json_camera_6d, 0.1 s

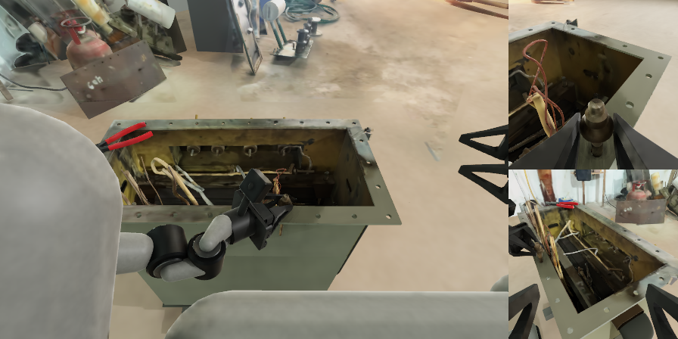R 359 -26 421, -85 -24 47, 50 -62 61, 89. L 59 70 510, 81 -25 53, 56 60 -57, 27. Base. Camera 1086, 0 -70 -72
{"right": {"position": [0.359, -0.026, 0.421], "rotation": [-0.142, -0.751, -0.644, 0.502, -0.616, 0.607], "gripper": 0.089}, "left": {"position": [0.059, 0.070, 0.510], "rotation": [0.178, -0.758, -0.627, 0.562, 0.602, -0.568], "gripper": 0.027}, "base": [0.000, 0.000, 0.000]}

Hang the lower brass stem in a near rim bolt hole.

{"right": {"position": [0.359, -0.026, 0.421], "rotation": [-0.141, -0.751, -0.645, 0.502, -0.616, 0.607], "gripper": 0.089}, "left": {"position": [0.058, 0.074, 0.514], "rotation": [0.180, -0.758, -0.627, 0.563, 0.603, -0.566], "gripper": 0.000}, "base": [0.000, 0.000, 0.000]}
